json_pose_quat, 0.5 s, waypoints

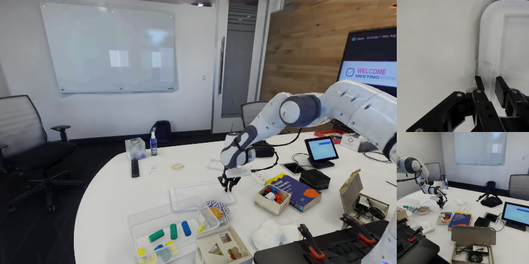R 663 146 20, -2 0 -100, 5 100 0, 21. Camera -165 592 720, 89 -28 -36, -28 -96 3
{"arm": {"position": [0.663, 0.146, 0.020], "rotation": [0.009, -0.023, -1.000, 0.001], "gripper": 0.021}}

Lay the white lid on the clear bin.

{"arm": {"position": [0.687, 0.149, 0.094], "rotation": [0.002, -0.007, -1.000, -0.018], "gripper": 0.000}}
